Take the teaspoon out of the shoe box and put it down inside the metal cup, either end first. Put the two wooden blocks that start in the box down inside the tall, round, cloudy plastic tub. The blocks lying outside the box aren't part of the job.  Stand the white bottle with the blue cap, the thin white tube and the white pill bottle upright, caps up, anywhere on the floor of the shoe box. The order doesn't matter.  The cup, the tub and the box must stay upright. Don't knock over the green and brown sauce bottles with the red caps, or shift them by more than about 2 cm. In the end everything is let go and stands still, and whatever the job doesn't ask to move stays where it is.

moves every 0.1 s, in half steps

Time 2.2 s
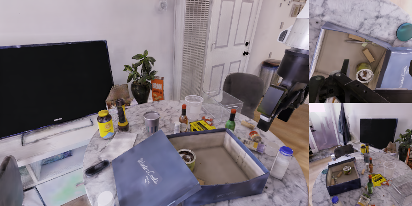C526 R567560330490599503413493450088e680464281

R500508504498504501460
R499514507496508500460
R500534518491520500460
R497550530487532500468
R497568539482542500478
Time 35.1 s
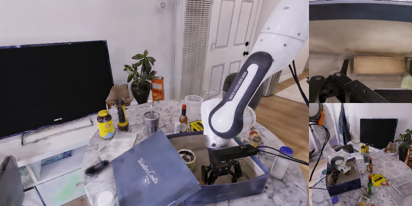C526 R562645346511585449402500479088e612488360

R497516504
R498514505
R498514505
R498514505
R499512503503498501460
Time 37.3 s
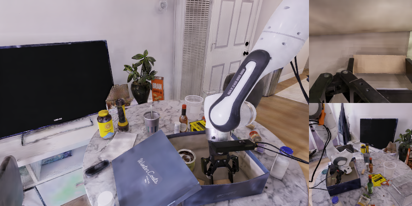C526 R563645357503587451400500493075e615487362

R548474548497550499490
R536488527497538499490
R526502512498526501490
R513506496500516500490
R504510489500510500490
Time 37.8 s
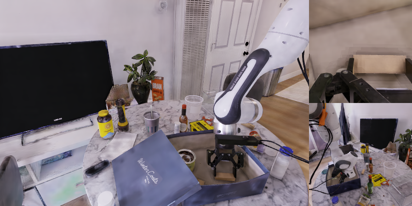C526 R569646364495587450401501510075e621487366

R500506487498508501490
R500500487498506501490
R498498487498506501490
R498498487498506501490
R500498487498506501514
R498498487498506501513
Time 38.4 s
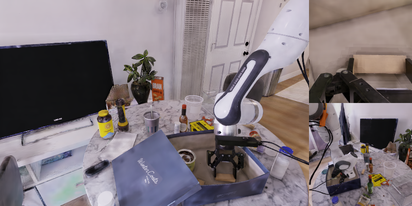C526 R569647364495587450401501512078e620488366

R501498488498504501513
R500498491498502501508
R500494496
R497492499
R498494501
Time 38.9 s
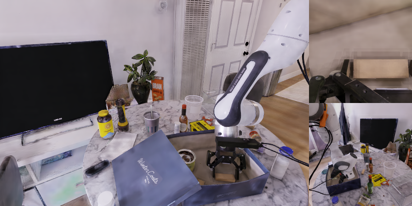C526 R569647362494586449401501513088e620488366

R501494502
R502494504
R502494504
R502494504
R503480505
R504468507
R502448508500488500462
R501434506499476498462
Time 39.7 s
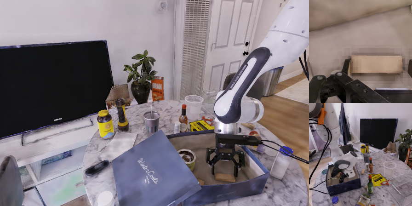C526 R568644364493587450401499511081e621486365

R498440501499462498464
R496456500500452496474
R493472499500444496484
R491486500499442494493
R491492504499442494500
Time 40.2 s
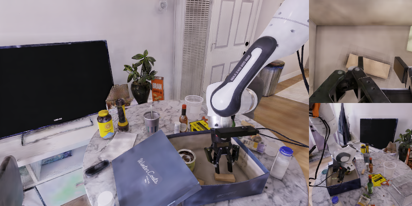C526 R566636363507587451402498482050e620481360

R494496510499442494500
R493498512499442494500
R492500515499440494500
R492504515499440494500
R490506516499442494500
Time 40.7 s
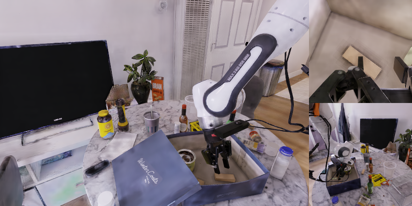C526 R564633362524587457415497448050e616482357

R490506516501442493500
R490506516501442493500
R488506517501442493500
R488504517501442493500
R487504520501440493500
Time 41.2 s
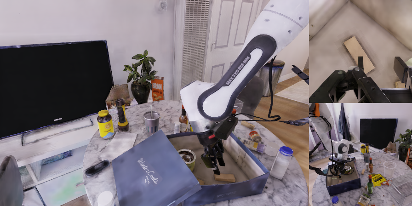C526 R561631362537587468438497421050e611483355

R487504520503440492500
R486502518504442494500
R486502518504442494500
R486502518504444494500
R486500518504446494500
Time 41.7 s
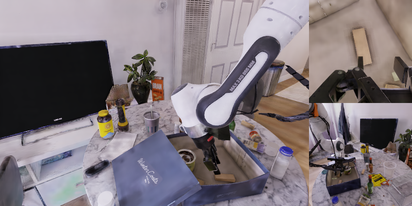C526 R559630363546588484470498405050e608484351

R488500517504458494500
R491502518504468494500
R494502519504480494500
R497504521504488494500
R499504521504492494500
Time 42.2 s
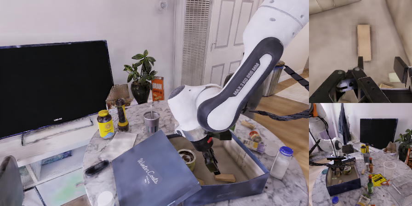C526 R558629363547588491484498401050e606484350

R498504519504494494500
R498504519504496494500
R496506515502496495500
R495508509
R497508504
